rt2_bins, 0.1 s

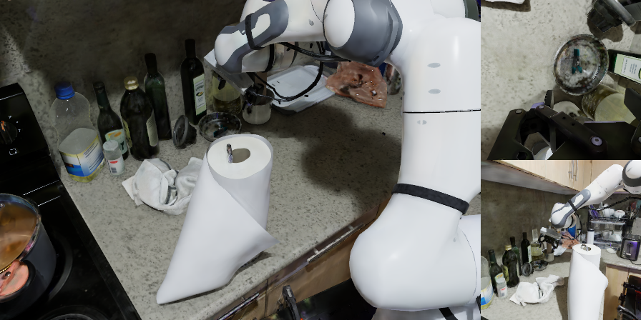R 739 -33 146, 29 13 -95, 86 39 32, 88. Camera -165 379 846, 66 -32 -69, -44 -90 0

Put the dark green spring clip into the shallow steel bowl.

0 128 128 128 128 128 128 0
